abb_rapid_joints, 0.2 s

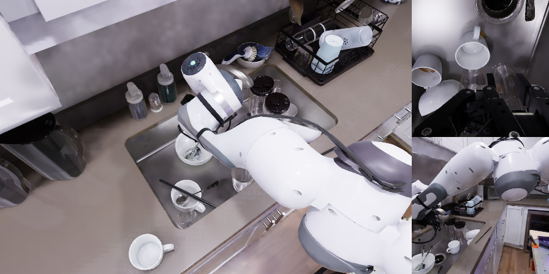R joints 45 69 -55 -73 30 119 90, 739 39 57, 3 -42 -91, 100 0 3, 30. Camera 288 442 841, 44 -30 -85, -56 -83 0
MoveAbsJ [45.2,69.5,-55.4,-72.6,30.5,119.4,89.7], vmax, fine, tool0;
g_MoveTo 29.9;

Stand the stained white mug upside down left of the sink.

MoveAbsJ [35.8,77.5,-52.1,-57.6,33.0,110.9,102.6], vmax, fine, tool0;
g_MoveTo 31.9;
